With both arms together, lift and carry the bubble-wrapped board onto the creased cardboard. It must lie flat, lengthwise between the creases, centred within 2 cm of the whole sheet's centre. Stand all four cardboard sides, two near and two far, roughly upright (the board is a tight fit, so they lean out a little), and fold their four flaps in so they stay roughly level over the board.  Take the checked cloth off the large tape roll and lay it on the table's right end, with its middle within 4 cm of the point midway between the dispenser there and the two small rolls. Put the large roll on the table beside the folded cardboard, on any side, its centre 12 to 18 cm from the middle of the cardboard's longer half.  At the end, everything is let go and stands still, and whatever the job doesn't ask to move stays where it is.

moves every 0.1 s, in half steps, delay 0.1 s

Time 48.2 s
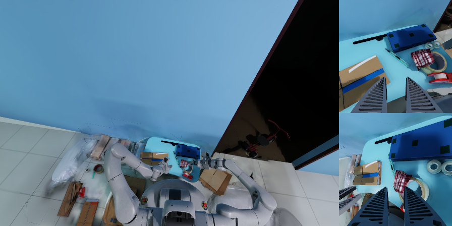C548 R549820380446578531583556504040e631739282 L501821377533581549586497448046e430681342

R485498511513466489513e472528538 Le486508497
R482510501511468489510 Le484508497
R484510499511468489514 L496504498
R486506505511466489510
R488506505511466487513
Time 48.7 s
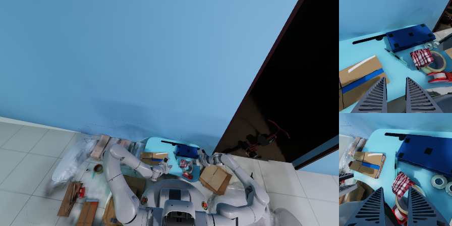C548 R547821382446581525583545532058e626743290 L502821376533581549585497448046e429682342

R486504507513468487509
R486504505513468489513
R486504503513466489510
R486504505513466487514
R486502507513468487510
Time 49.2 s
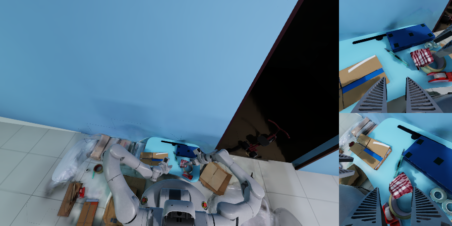C548 R545824383450584519573529562080e622743298 L501821376533581549585497448046e428682342

R486502507513468489513
R487502509513466489509
R487502509515466489513 Le490506497
R485500511515468489510 Le490506497
R487502509513468489514
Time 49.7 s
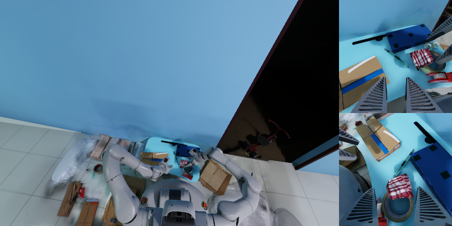C548 R543827383454588515556516581098e621741303 L502821377533581549585497448046e428683342

R489502509513470489510
R491498509510480493505
R490500507508482493508
R492506505507480491507
R492504505508484493505
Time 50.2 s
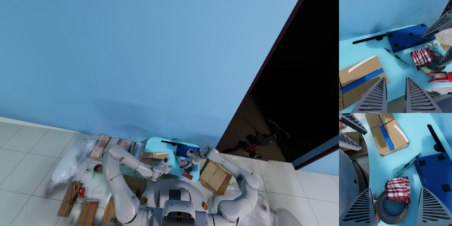C548 R541828384459590513536503593115e619739306 L501821376533581549585497448046e427683342

R494500506506490498500
R494502502504490498500
R498504500502494498500
hold
hold
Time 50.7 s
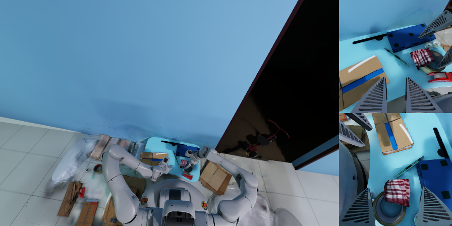C548 R540829384461591513529498596117e619739307 L501821376533581549585497448046e427683342

hold
R496514504
R490526505
R478546505
R472562504
R470566502
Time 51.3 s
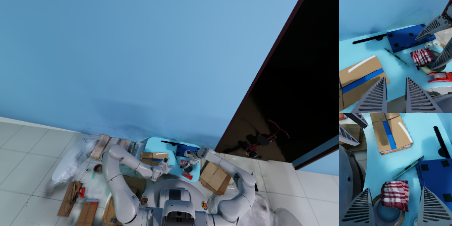C548 R538834387461591514529498596117e616741309 L501821376533581549585497448046e427683342

R472562502
R484540499
R488528497
R490528499
R492524497500500500495
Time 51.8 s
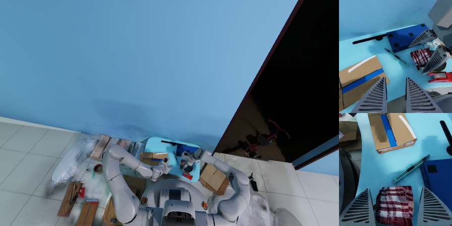C548 R533844388461591514529498596117e611746310 L501821376533581549585497448046e427683342

R496514496500500500495
R500508496500500500494
R500506496498500500494
R500506496498500500494
R500504496500500500494
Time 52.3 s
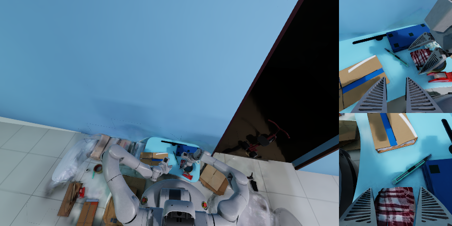C548 R532846388461591514529498596107e610747310 L501821376533581549585497448046e427683342

R500502496500500500494
R502502498500500500494
R502502500500500500494
R502502500500500500494
R502502500498500498494
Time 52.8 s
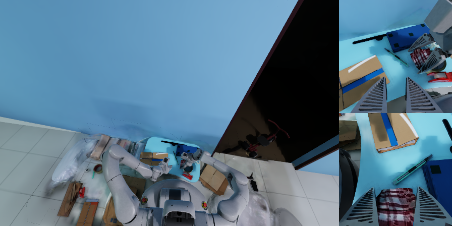C548 R532847388460591514528498596097e610747310 L501821376533581549585497448046e427683342

R502500500498500498494
R502500500500500500494e498508496
R502498502500500500494e500508494
R500504494498500500494
R498500498500500500494
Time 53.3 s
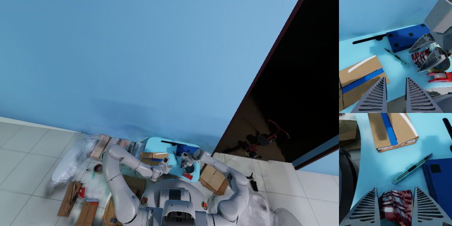C548 R532847388461591513528498596085e609748310 L501821376533581549585497448046e427683342

R498498502500500500495
hold
hold
hold
hold
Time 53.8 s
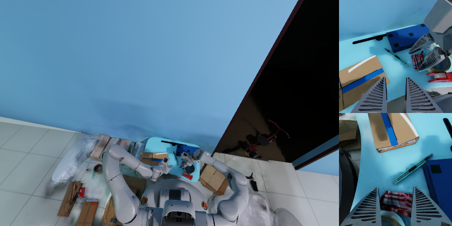C548 R532847388461591513528498596079e609748310 L501821376533581549585497448046e427683342

R500500500500500500495
R500500500500500500495
R500500500500500500494
R500500500500500500494
R500500500500500500494
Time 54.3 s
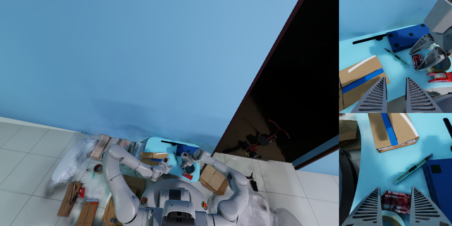C548 R532847388461591513528499596070e609748310 L501821376533581549585497448046e427683342

R500500500500500500494
R500500500500500500494
R500500500500500500494
R500500500500500500494
hold
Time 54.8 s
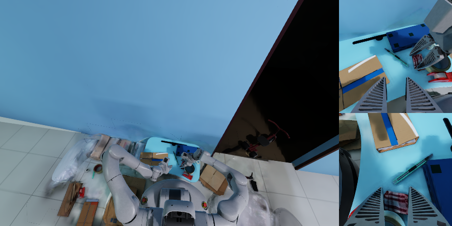C548 R532847388461591513528499596058e609748310 L501821376533581549585497448046e427683342

hold
hold
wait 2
R500500500500500500495
R500500500500500500495
R500500500500500500494
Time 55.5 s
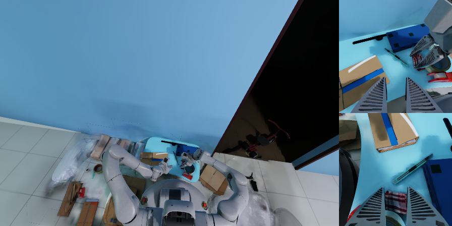C548 R532847388461591513528499596051e609748310 L501821376533581549585497448046e427683342

R500500500500500500494
R500500500500500500494
R500500500500500500494
R500500500500500500494
R500500500500500500494
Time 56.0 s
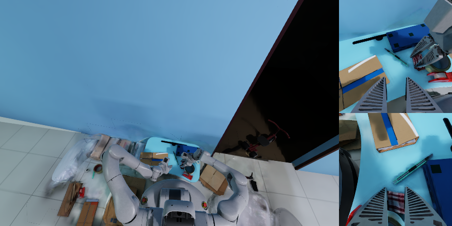C548 R532847388461591513528499596039e609748310 L501821376533581549585497448046e427683342

R500500500500500500494
hold
hold
hold
hold
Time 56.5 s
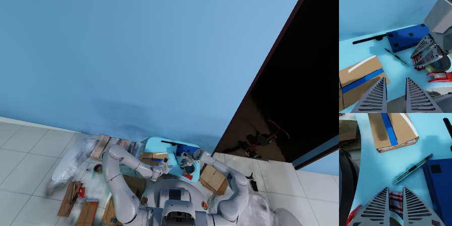C548 R532847388461591513528499596031e609748310 L501821376533581549585497448046e427683342

hold
R500500500500500500495
R500500500500500500495
R500500500500500500494
R500500500500500500494
R500500500500500500494
R500500500500500500494
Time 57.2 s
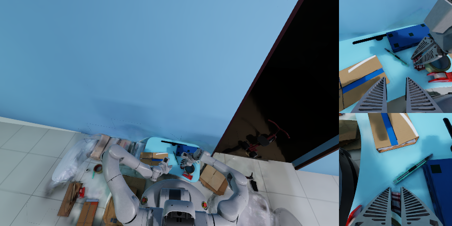C548 R532847388461591513528499596020e609748310 L501821376533581549585497448046e427683342

R500500500500500500494
R500500500500500500494
R500500500500500500495
hold
hold
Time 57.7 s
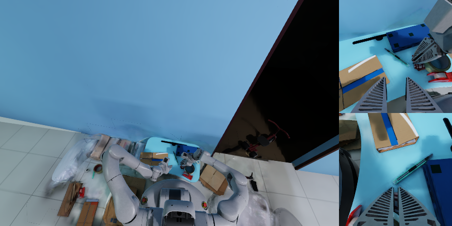C548 R532847388461591513528499596008e609748310 L501821376533581549585497448046e427683342

hold
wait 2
R500500500500500500495
R500500500500500500495
hold
hold
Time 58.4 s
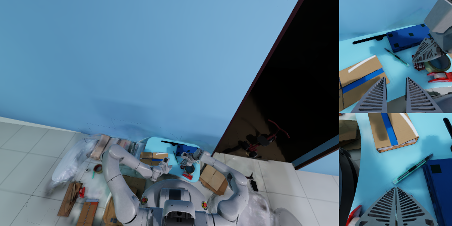C548 R532847388461591513528499596000e609748310 L501821376533581549585497448046e427683342

hold
R500498500
R500494500
R500476500
R500458500
R500456504
R500462506
R500478504
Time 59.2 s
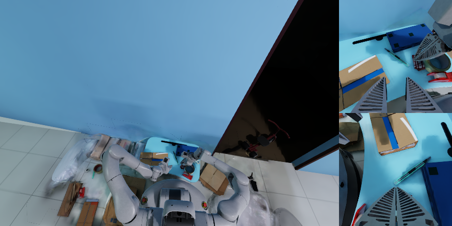C548 R532841387461591513528499596000e610746310 L501821376533581549585497448046e427683342

R500488504
R500494502
R500494502
R500494502
hold
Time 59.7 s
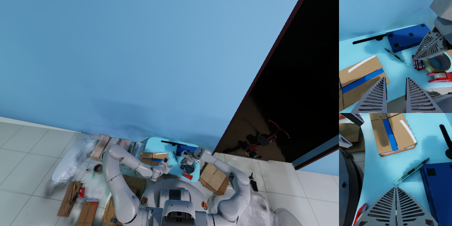C548 R532839387461591513528499596000e611745311 L501821376533581549585497448046e427683342

hold
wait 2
R512486499500502498507
R522472497500506496507
R542462493500508496512 L508500499
R556460492500508494509 L518502499
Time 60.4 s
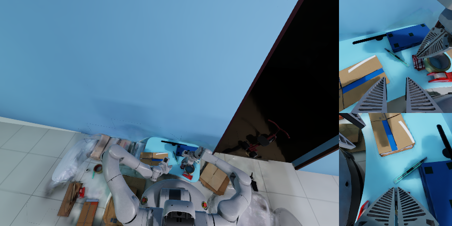C548 R534836387462592513530499595002e612744311 L501821376533581549585497448046e427683342

R554466494500508494505 L518504497
R557472490498508494509 L532506496
R567478485498510494509 L550508495
R563482490498508494506 L550510493
R565488490500508494510 L549514491
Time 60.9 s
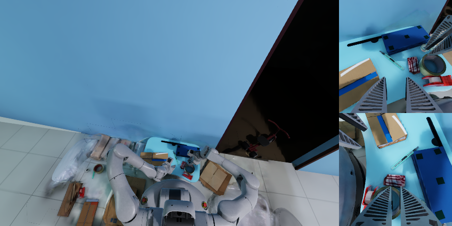C548 R549828384467594514537499593018e620738306 L510822376533580549585497448046e433686344

R571492487500510494509 L554512492
R567496487498510494505 L549512491
R567504485498508494508 L553516490500502500496
R567506485498508494508 L560516492e571514511
R555506488498506494505 L549514491e567506508
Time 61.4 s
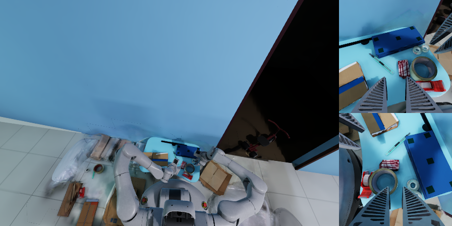C548 R563826381472595515543498590029e626734300 L521824375533580549585497447045e443690347

R532506492 L546510493
R516504495e501508492 L542510495
R510502499e499508492 L536510496
R505512492 L528510494e548498499
R505510492498502498500 L524508494e548492497
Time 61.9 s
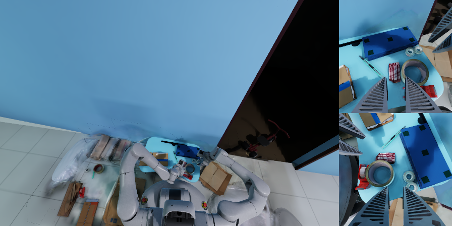C548 R571826380475596515546498589033e628733297 L532827374533581549585497447042e455693349

R504506496 L520500501
R502506496 L516500501
R498504498 L514500499
R498504498 L516502497e536488494
R498504498 L512504499e542484491
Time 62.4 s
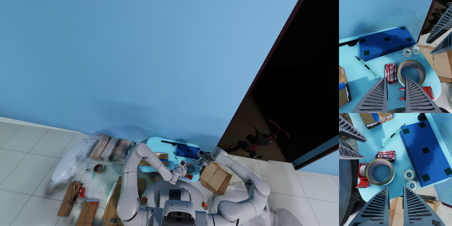C548 R572827380476596515546498589033e628734297 L536828373533581549585497447042e462692348

L518498503
L516498503
L510500499
L504502498e520492495
Le518492495
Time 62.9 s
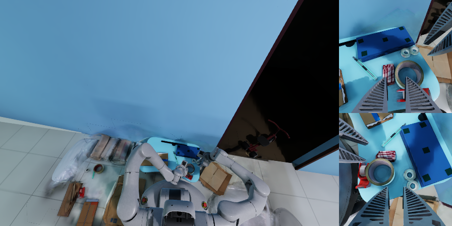C548 R571827380476596515546498589033e628734297 L538829373533581549585497447042e467691347

L506496502
L504496502
hold
hold
hold
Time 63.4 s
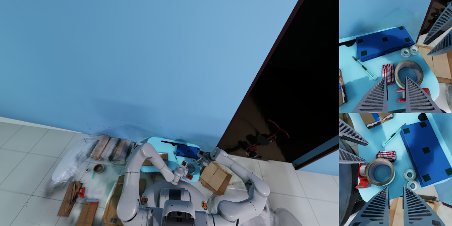C548 R571827380476596515546498589033e628734297 L538829373533581549585497447042e469690346

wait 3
L505514508
L509526515
L514546523
L518560527
L511546515
L509542511
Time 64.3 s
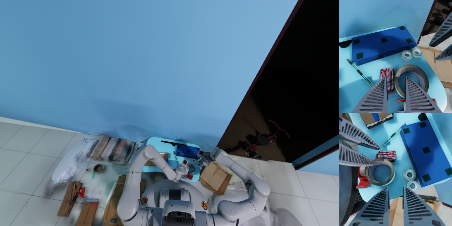C548 R571827380476596515546498589033e628734297 L542836379534580550585497448042e472696346

L513546517e524532494
L511544517498500502493e522532495
L511532509498500502493
L504518502498500502482
L502510496500502502486
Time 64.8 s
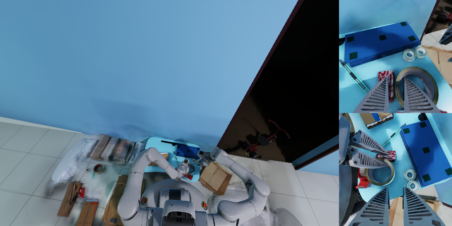C548 R571827380476596515546498589033e628734297 L545844384533580550585497448031e476702345

L500504496500502500481
L498504498500500500488
L498502498500500500494
hold
hold
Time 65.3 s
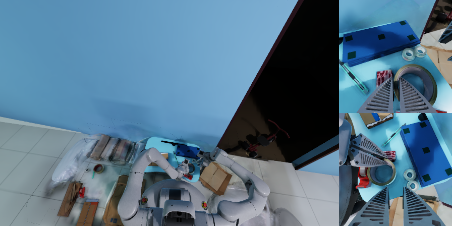C548 R571827380476596515546498589033e628734297 L545845383533580549585497448012e476703345

hold
L498498500500500500489
L498492500
L500472504
L501452510
L503450512
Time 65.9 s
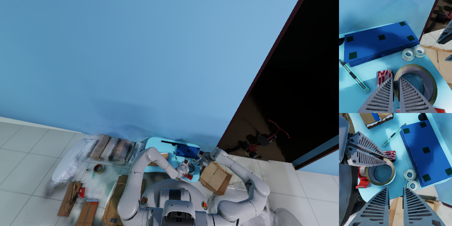C548 R571827380476596515546498589033e628734297 L545842383533581549585497447012e475701346

L501460510
L500478506
L500490504
L500496502
hold
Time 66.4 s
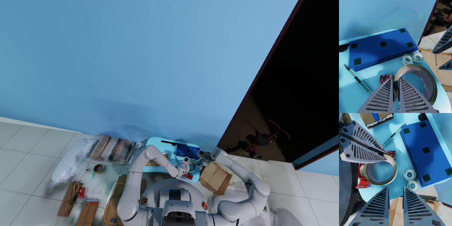C548 R571827380476596515546498589033e628734297 L545836384533580549585497447012e474695346

hold
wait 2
L485490515500498500490
L470482528500496500490
L457478543500494500490
L449480549500492500490
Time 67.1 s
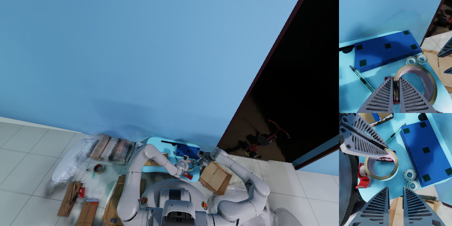C548 R571827380476596515546498589033e628734297 L542834387532580550586497449012e472693346

L445478554500492500490
L466486534
L466490534500494500490e464496504
L457492541500494500490e458498505
L441492554500492500490
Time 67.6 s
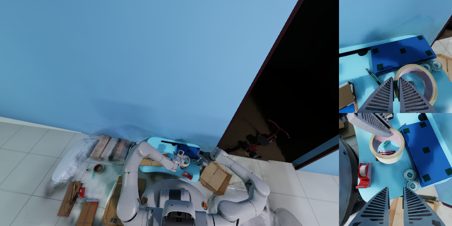C548 R571827380476596515546498589033e627734297 L531830398529581551589497454012e463689347

L462494537
R494500502 L465492540502494500490
R486500505 L457494545500494500490
R482500505 L444494556500492500490
R488500505 L462494539e468502500
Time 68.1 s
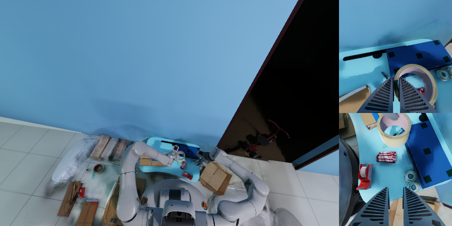C548 R570827380476596515546498589033e627734298 L519828408526581553591498459012e456687348

R477500510 L462496537500494498490e468506502
R461500513 L453502543500494500490
R451500515 L441502554500492500490
R467500512 L464500536
R467502512502500502505 L462500539502494500490
